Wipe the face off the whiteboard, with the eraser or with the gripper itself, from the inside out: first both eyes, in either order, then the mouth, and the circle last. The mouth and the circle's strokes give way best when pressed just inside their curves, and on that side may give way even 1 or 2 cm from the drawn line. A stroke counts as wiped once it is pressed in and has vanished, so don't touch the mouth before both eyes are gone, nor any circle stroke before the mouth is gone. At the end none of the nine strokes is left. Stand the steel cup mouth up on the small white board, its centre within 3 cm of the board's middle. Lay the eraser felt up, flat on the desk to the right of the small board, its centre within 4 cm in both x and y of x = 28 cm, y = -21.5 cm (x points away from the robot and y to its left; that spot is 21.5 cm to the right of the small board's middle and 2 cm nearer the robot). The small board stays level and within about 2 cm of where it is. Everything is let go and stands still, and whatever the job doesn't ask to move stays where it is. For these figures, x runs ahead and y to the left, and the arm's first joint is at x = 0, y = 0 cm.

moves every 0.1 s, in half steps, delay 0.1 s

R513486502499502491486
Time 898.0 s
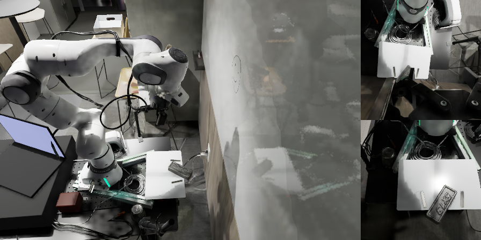C543 R474668439470594516481477596089e376601418

R526472501499504482486
R558436504499508462475
R582404506498512441486
R601374507498518428474
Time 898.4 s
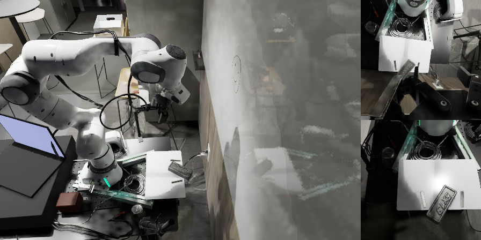C543 R479665439479596517480479596070e374602418

R607358505497520419483
R609354504496522417473
R610356499495522415480
R612358498493524416475
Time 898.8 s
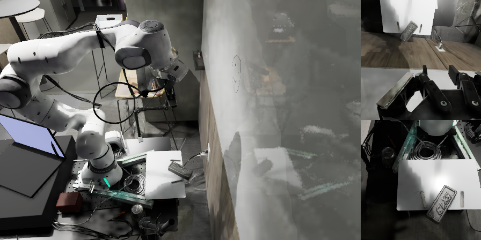C543 R496646441521596518481486597040e366606418

R613364495494524418486
R611370496494524418473
R610372494495524420482
R605378495496522421479
